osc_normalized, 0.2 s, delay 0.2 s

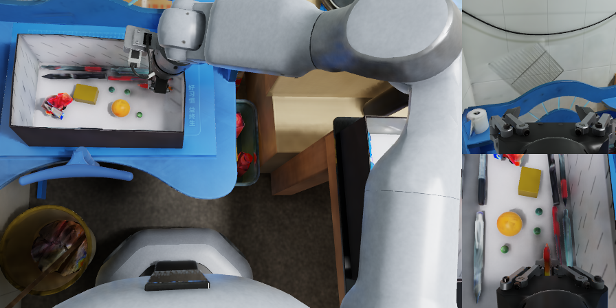R 501 57 37, 8 27 -96, 100 -6 7, 10. L 414 325 327, 93 -27 -26, -28 -96 0, 90. Camera 153 0 906, 21 -14 -97, -4 -99 13

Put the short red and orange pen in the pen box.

[-0.002, 0.000, -0.018, 0.000, 0.000, 0.000, 1.00, 0.000, 0.000, 0.000, 0.000, 0.000, 0.000, -1.00]
